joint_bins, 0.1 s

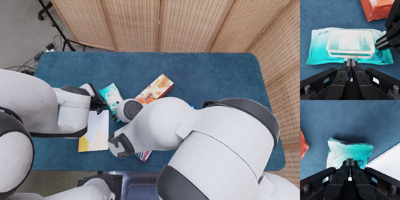R joints 43 27 6 -138 12 190 122, 395 173 53, 28 32 -91, -75 66 0, 1. L joints 19 9 -14 -151 -79 157 91, 426 259 68, 28 -40 -87, -82 -57 -1, 1. Camera 137 11 862, 38 1 -93, 4 -100 1

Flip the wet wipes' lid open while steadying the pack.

128 128 128 128 128 128 128 0 129 126 129 128 124 121 132 1
